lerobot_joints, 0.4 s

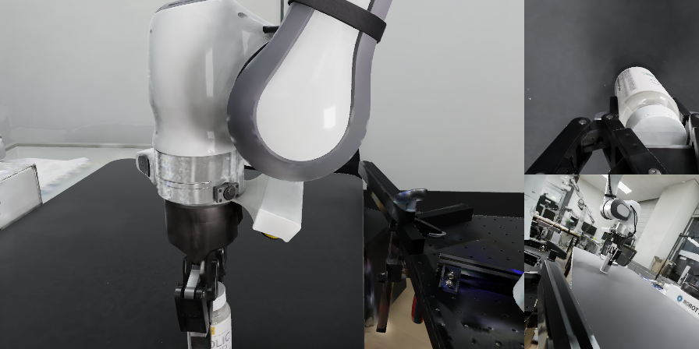R joints 20 15 -7 -145 8 161 4, 450 93 66, 0 0 -100, -1 100 0, 51. Camera 344 496 409, 10 -93 -36, -99 -11 0
{"j1.pos": 20.5, "j2.pos": 14.9, "j3.pos": -7.5, "j4.pos": -145.1, "j5.pos": 8.3, "j6.pos": 160.7, "j7.pos": 3.9, "grip.pos": 57}

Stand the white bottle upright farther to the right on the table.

{"j1.pos": 21.1, "j2.pos": 9.5, "j3.pos": -8.8, "j4.pos": -146.2, "j5.pos": 5.5, "j6.pos": 156.2, "j7.pos": 6.2, "grip.pos": 12}
